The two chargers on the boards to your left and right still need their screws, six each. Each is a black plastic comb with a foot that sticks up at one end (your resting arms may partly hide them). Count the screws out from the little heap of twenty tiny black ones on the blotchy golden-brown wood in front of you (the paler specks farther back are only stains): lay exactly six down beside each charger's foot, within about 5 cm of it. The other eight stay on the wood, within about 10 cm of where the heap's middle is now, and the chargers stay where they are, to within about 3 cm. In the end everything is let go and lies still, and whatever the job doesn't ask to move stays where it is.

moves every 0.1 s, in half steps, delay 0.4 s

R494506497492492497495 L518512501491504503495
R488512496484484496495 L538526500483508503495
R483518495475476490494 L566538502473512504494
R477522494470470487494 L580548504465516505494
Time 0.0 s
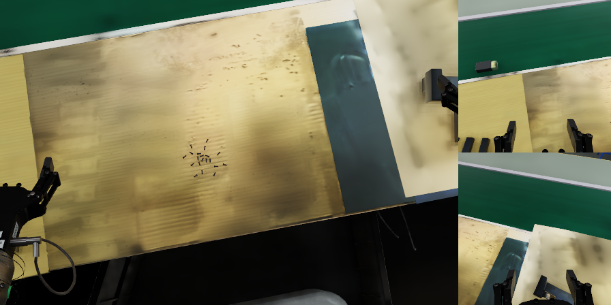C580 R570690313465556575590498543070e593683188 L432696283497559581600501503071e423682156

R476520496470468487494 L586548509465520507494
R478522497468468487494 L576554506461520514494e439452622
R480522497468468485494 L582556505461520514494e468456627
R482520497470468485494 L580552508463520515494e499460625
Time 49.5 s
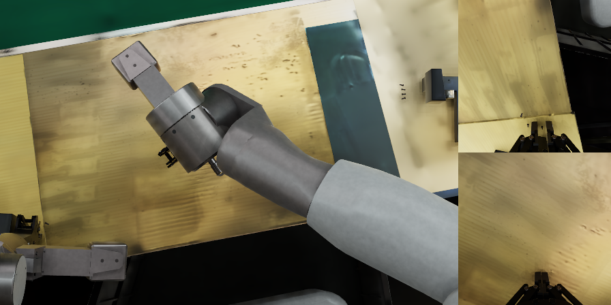C580 R481741298490599510581502559001e550649251 L425739260492599515495515401010e391618206

R501492504500500500505 L498498498
R499486504
R499482504 L500498500e492516487
R501488504 L500486500e489512482
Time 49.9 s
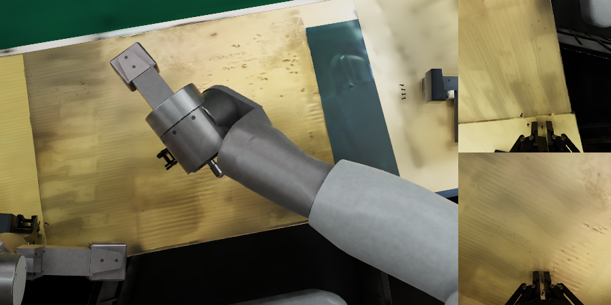C580 R481741297490599509580503559006e551649251 L425739260492599515495515401010e391618206

R501494504e504480511 L505476497
R503496505e502478510 L504462501
R506496511 L505452507
R503498507 L501468506
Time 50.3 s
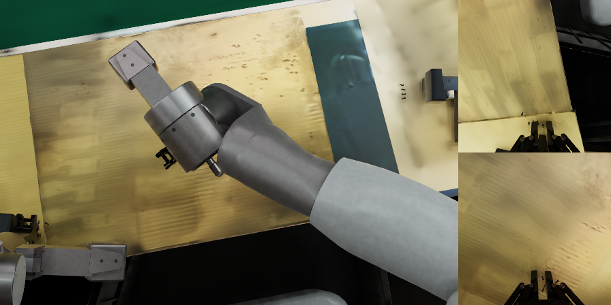C580 R480739297490599509580503559010e551649251 L425739260492599515494515401010e390619204

R503498505 L499486506e495506491
L498496502e495512491
hold
hold
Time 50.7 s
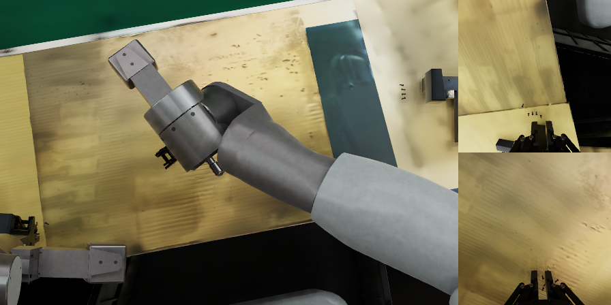C580 R480738297490599509580503559010e551646253 L426732259493599515495514401010e389617202

hold
hold
hold
hold
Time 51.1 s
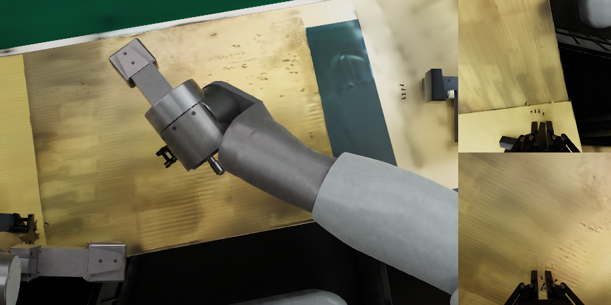C580 R481738297490599509580503559010e552646253 L426731260493599515495515401010e388617201

R509500495502500498500
R518498491
R518502489
R513504492500500498500
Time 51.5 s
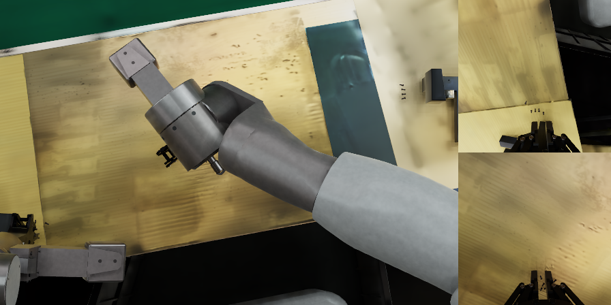C580 R481738297490599509580503559010e553646253 L426731260492599515495515401010e388617201

R507504495
R501502496
Re501492504
hold
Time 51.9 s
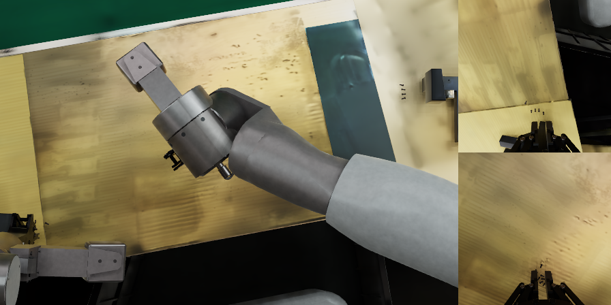C580 R484738296491599511580501559010e555646253 L426731260492599515495515401010e388618201

hold
hold
hold
hold
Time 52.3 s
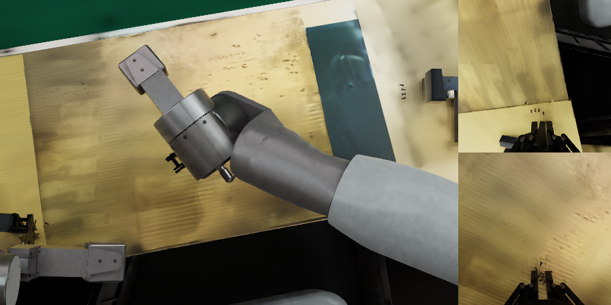C580 R484738296492599510581501559010e556646253 L426731260492599515495515401010e388618201

hold
R491504509
R483508522
R487506518
R497506508
R502508502
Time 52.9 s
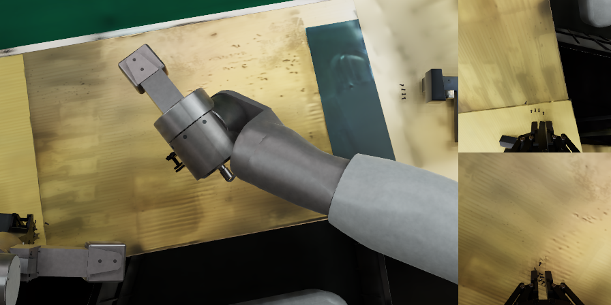C580 R484739296492599510580501559010e555646253 L426731260492599515495515401010e388618201

R500510500
R500510498
R500508498
R500506500e495490503
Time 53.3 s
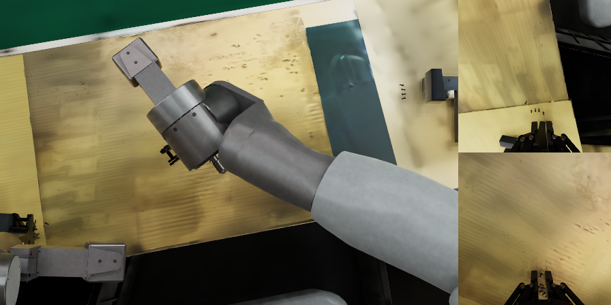C580 R482740299492599510580500559010e551646253 L426731260492599515495515401010e388618201

R500506500e495488503
R500506502502500500495
R500510502500500500495
R502508498500500500495
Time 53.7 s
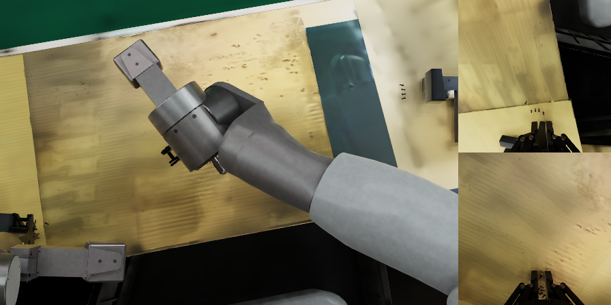C580 R482741298492599510581501559010e550646253 L426731260492599515495515401010e388618201

R502506498
R505494497
R505482497
R516468498500500500507
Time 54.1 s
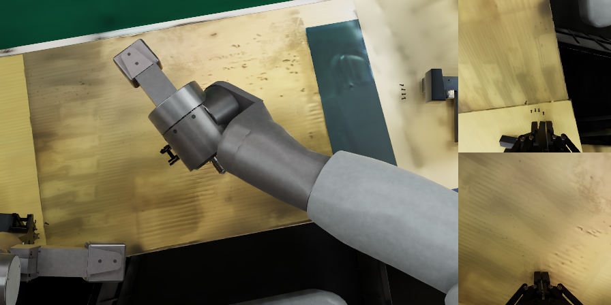C580 R482742299491599511580501559002e550644253 L426731260492599515495515401010e388618201

R528460502
R522474503
R507490505
hold
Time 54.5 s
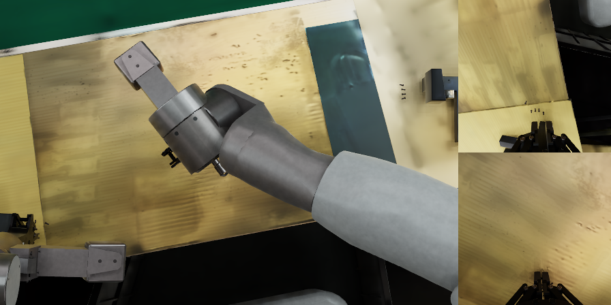C580 R483740298492599511580500559002e552644254 L426731260492599515495515401010e388618201

hold
hold
hold
hold
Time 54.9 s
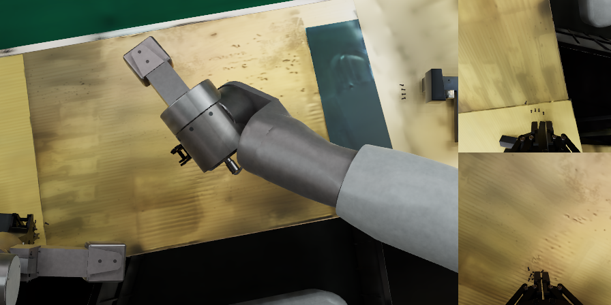C580 R486736298491599511580500559002e558642255 L426731260492599515495515401010e388618201

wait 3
R525496506501492496500
R551494510501484494500 L498500500
R586494519502474490500 L518498513498488498500
R606494522500466488500 L541498525499478496500
R615492526502466488500 L568496543501466494500
R615494526502464488500 L585498552499456492500
R618498524500464488500e551434508 L594500559500456490500
R617498526502466486500e544434505 L594504559500456490500
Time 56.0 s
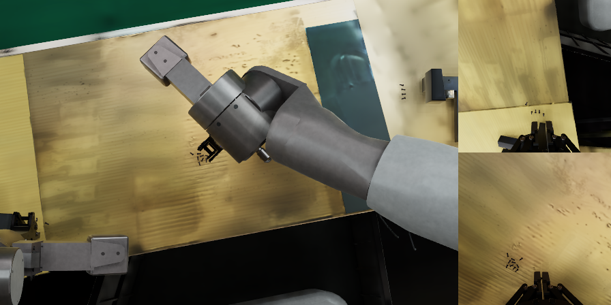C580 R498735300494599510570497571002e565638257 L428731261492599514501514401010e390619203

R621500531504464484500 L592508557500454490500
R615504526502464488500 L595510555500454490500
R618508524500466488500 L595514551498452490500
R620510525502466486500 L588512560501452494500
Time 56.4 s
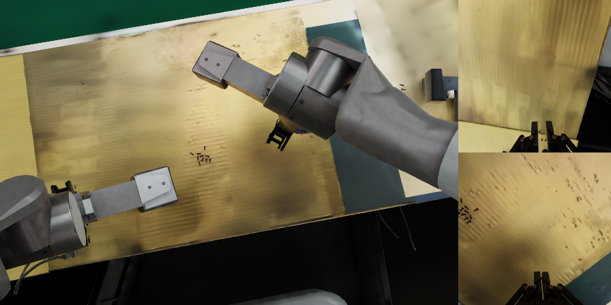C580 R524734306500600510545491589002e578627259 L447731272494599510537512408010e400629215

R610512521502468486500e547500485 L587512568501450494500e599518552
R599514517500470490500e549514483 L595518567499450492500e607536541
R564516508499482496500 L584520558501456494500
R544512503499490496500 L576520544499460494500
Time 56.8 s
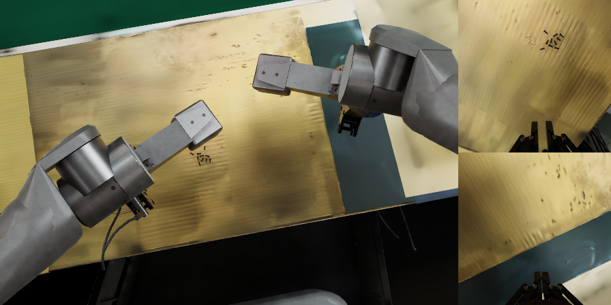C580 R546735312505599512518487597002e586620258 L465733282498600507566507426010e416637225

R521508497498494498500 L556516531499472494500
R510504500e515516492 L535510522501482496500e550490514
Re513516494 L512506512500490498500e523484510
R497506493 L494498511
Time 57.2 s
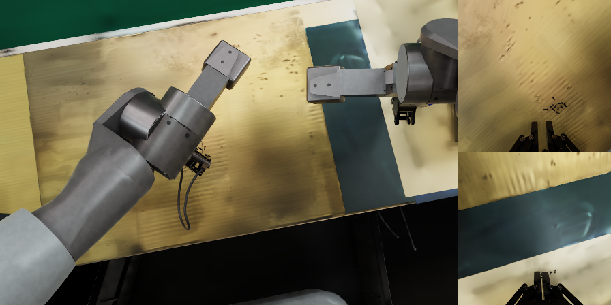C580 R561737315509599513501486599002e593620256 L483737294501600507587502451010e434642232

R499504496 L495498505
R501502496 L497498504
L499496504
L499498504
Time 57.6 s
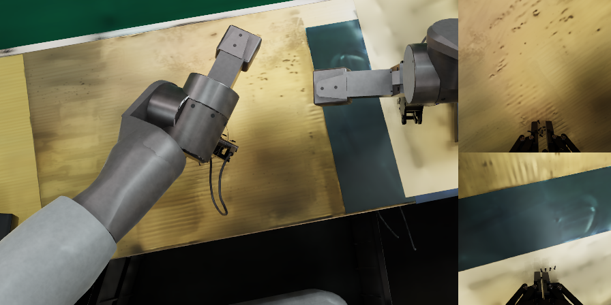C580 R562737315509599514501486599002e594622255 L488738296503600506591500458010e442643233

L499498504
hold
hold
hold
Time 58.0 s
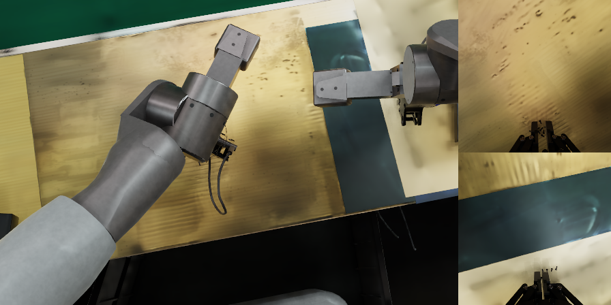C580 R562737315509599513501486599002e594622255 L488738296503600507591500459010e442643233

hold
R504508499 L500508500
R509518497 L500518498
R508516499 L501520496
R504508501 L501518494
R502500502500500500514 L500512498500500500495e509488505
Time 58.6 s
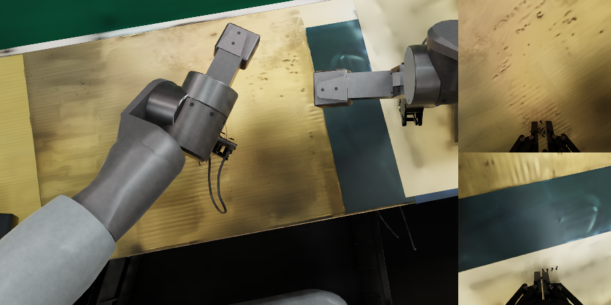C580 R562738315509599513501487599002e594622255 L488738297503600507591500459010e442643233

R500496502500500500508e509508495 L500512498498500500495e509486507
R500496502e511510494 L496508497500502502495
R498498500 L499506496
R498488498 L497494493
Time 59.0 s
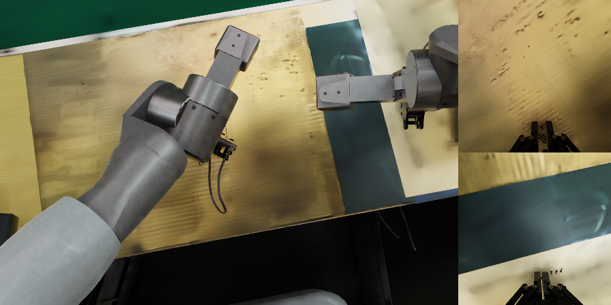C580 R564740314509599513501487599004e595623254 L488741297503600507591500459009e443643233

R498476500 L497482493
R495460505 L485470492498500500507e471470506
R493452505 L474462488e457462505
R497468506 L470476497
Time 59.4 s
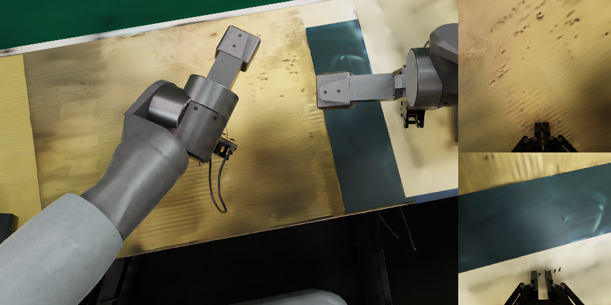C580 R563739314509599513501487599010e596624254 L488741297503600507591501458002e443641234

R501488504 L490492500
hold
hold
hold
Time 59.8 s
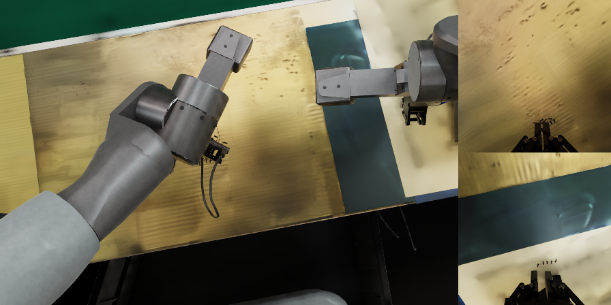C580 R562733314509599513501487599010e597621253 L485736295503600506591500459002e438637235

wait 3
L480498485502510502500
R500498502 L462496474501522504500
R475498494500504502500 L435494460501534508500
R447498488499508504500 L421492449500544510500
R404498479497508508500 L416492442499548508500e428432483
R383500474497512508500 L414492442499546508500e438424482
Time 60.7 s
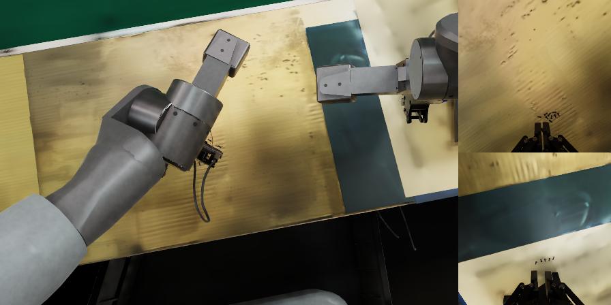C580 R562732314509599513501487599010e597620254 L482735293502600507588502453002e433634234

R373502472496514510500 L407494447502546512500
R373504468495514509500e448544512 L409498446502546510500
R375506469495514509500e444550510 L414502442500546510500
R372512466494514511500 L412504442498546510500
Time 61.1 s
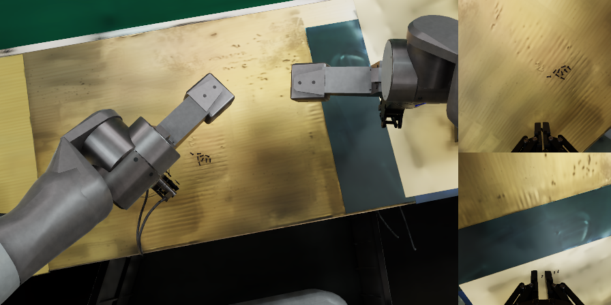C580 R551731312508599511509488599010e593622255 L467734283499600508569506428002e420626231

R375516469495514509500 L414508442498546510500
R375516469495514509500 L412510444500544510500e440490446
R374520466495514509500 L419512445499540508500e436504442
R374522464495514509500 L434516445497534504500
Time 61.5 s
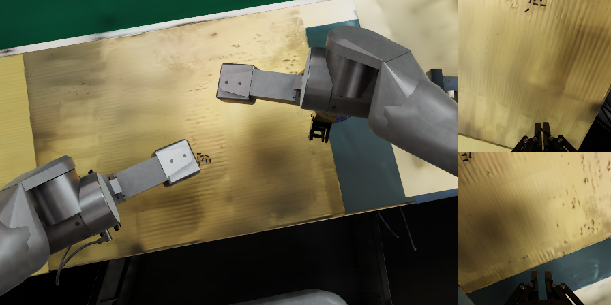C580 R526731306504600508521492597010e582629258 L449734273495599511538512408002e409614225

R386524466495514509500 L451512462499524504500
R396522468495514509500 L463506476499514504500e473508467
R427516477495510505500 L483502489500508502500e474520470
R448512482497506504500 L497504491
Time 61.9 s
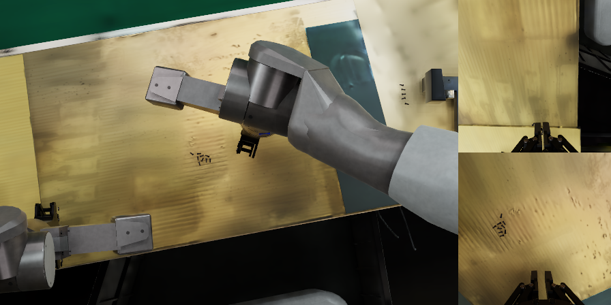C580 R502734301499600505532496595010e566638257 L432736262493599514505515401002e399611216

R475506492 L503502496
R489504492e492492501
R496502497e497490504
R501498506
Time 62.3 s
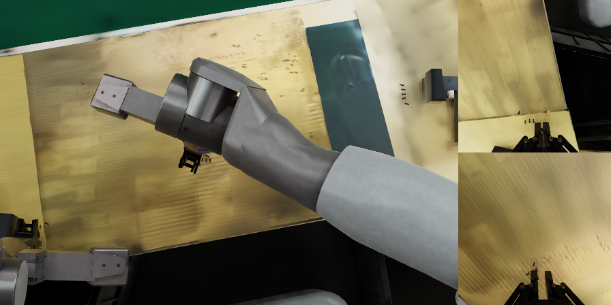C580 R485738296495600503540499592010e552644254 L426737258492599515495515401002e394611210

hold
hold
R496500497
R496500497
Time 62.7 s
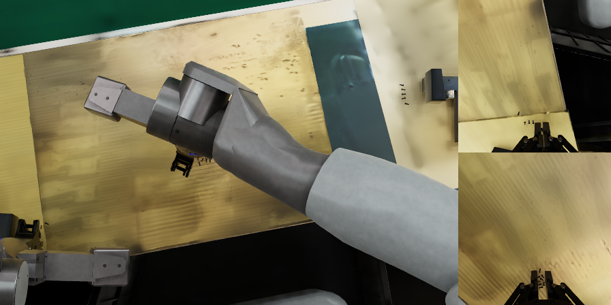C580 R483739295494600502541500591010e550644253 L426737258492599515495515401002e394611210

hold
hold
hold
hold
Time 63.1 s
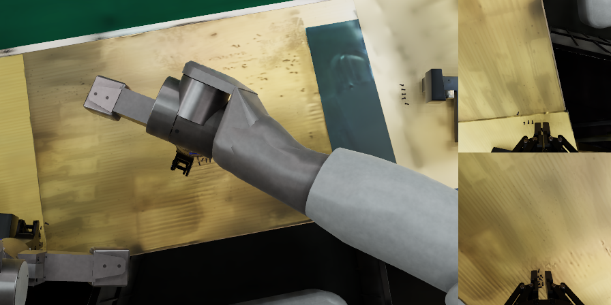C580 R483738295494600503541500591010e549644253 L426737258492599515495514401002e394611210

R498506498 L494506501
R497514495 L490514500
R501516496 L492512501
R504512499 L496508501e485530479
R504510501 L500502502502500500514e480532473
R502508498e493488503 L502500498500496498508
R502508498e493486505 L502496498
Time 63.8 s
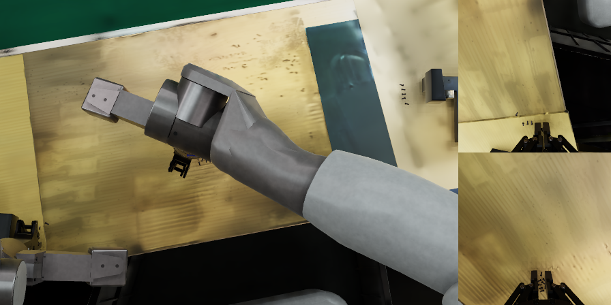C580 R482740295493600503541500591010e549644253 L425739258492599514495514401002e394613209

R507504507
R507506505500500498495 L502486500e486516476
R506510503500500498495 L502474502e482514471
R504508501500500498495 L510452500
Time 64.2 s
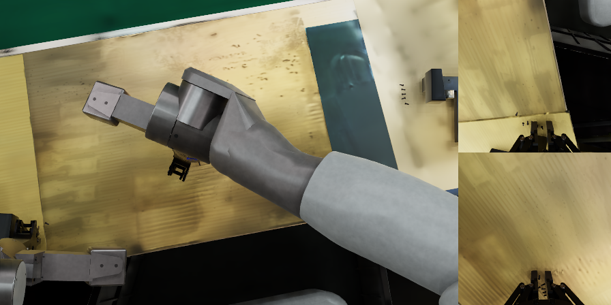C580 R481741294493600502541501591009e548644253 L425739258492599515495515401011e391616206

R504506499 L514430502
R506494499 L511414510502502500524
R507480497 L507410509502502500524e483476463
R520468501500500500507e533472519 L505430509504500501515e485488465
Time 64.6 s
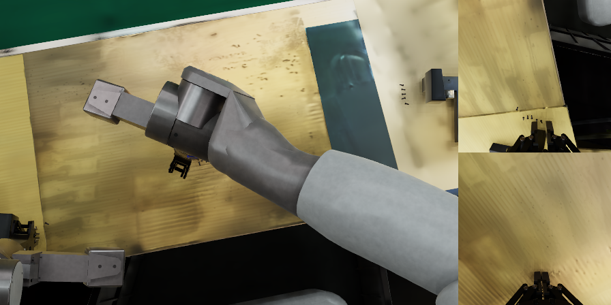C580 R482742295494600503541500591001e547643253 L425735257492599514495514401011e389617202

R534462505e547466523 L507452507
R532476513 L503476505
R515492508 L499490506
R504500501 L500496502
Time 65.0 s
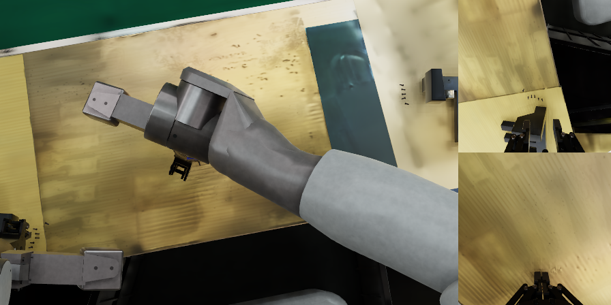C580 R482740294494600502541501591001e549642254 L427720257491599514494513401033e386612197

R504500501
R504500501
R504500501
R504500501
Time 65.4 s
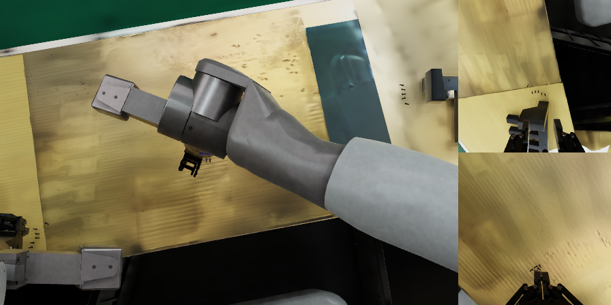C580 R486736295493600502540500591001e554638256 L427716258492599515495514401034e386611195

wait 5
R531498509500496498500
R560496515503490496500
R601494528505486493500
R623492529505482491500
R634494535505482491500
R632494535505482491500
R635500533505484491500
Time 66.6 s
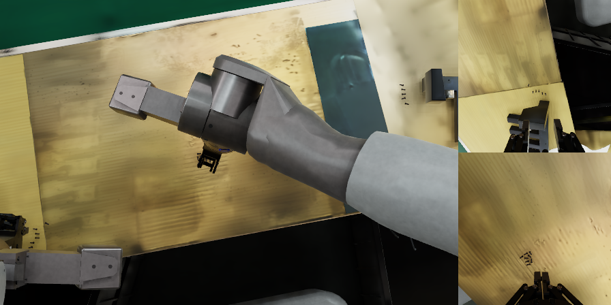C580 R494736296496600503536499593001e560635258 L427715258492599515495515401034e386611195

R635504533505484491500
R635510531505482491500
R633512529504482490500
R624514525504484490500
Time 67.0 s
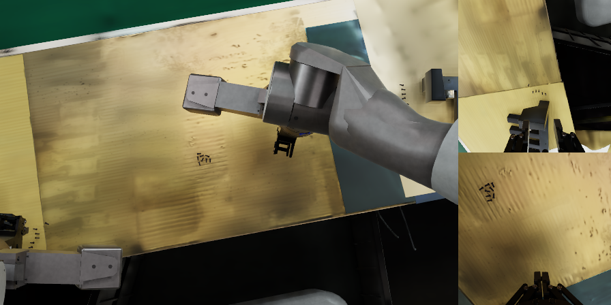C580 R521735303501600507522493597001e576627259 L427715258492599515495515401034e386611195

R613514526505486493500e554506480
R580512518503492494500e543514482
R551512508500498498500
R520510501
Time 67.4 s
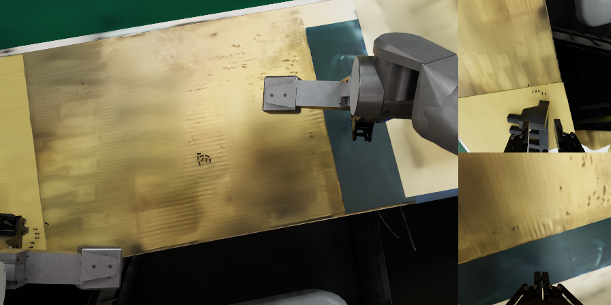C580 R548737309506599511508489599001e588622257 L427715258492599515495515401034e386611195

R514510500
R505510497
R502506498
hold
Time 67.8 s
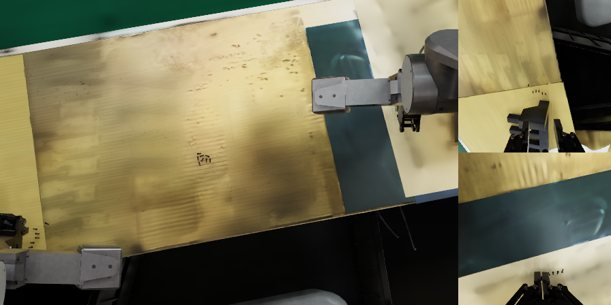C580 R562739313509599514501486599001e595623254 L427715258492599515495515401034e386611195

hold
hold
R500500498498498500514
R498498498500498500509
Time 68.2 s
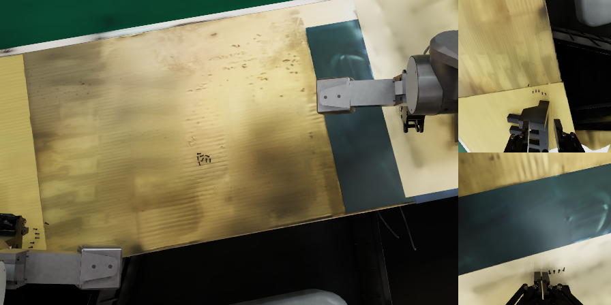C580 R564740313509599514501486599001e596623254 L427715258492599515495515401034e386611195

R498496500
R498494500
R500482502
R498472502
R493448503e520482491
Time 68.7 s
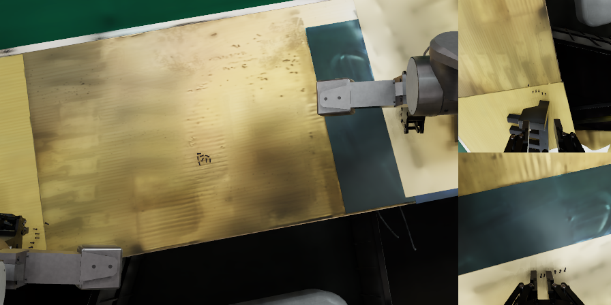C580 R563740312509599514501486599011e596623254 L427715258492599515495515401034e386611195

R490428502e524474490
R485414506500502502525
R489410506500500502525
R493428507502500502515
